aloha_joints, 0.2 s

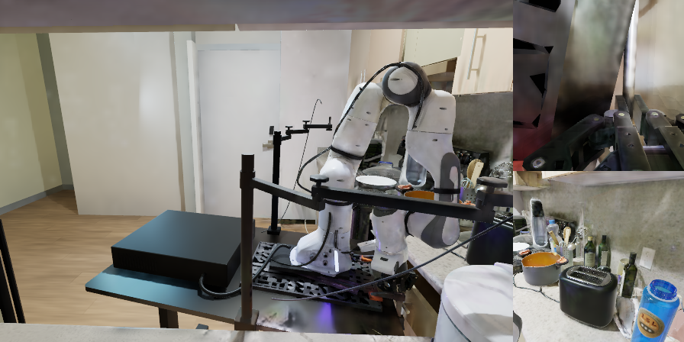R joints -8 16 -9 -167 132 159 -72, 213 -67 78, 24 18 -95, 94 20 28, 12. Camera -57 -921 687, -23 94 -23, 97 24 0
[-0.141, 0.273, -0.153, -2.915, 2.296, 2.781, -1.265, 0.13]

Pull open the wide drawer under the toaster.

[-0.151, 0.255, -0.141, -2.920, 2.246, 2.786, -1.220, 0.30]
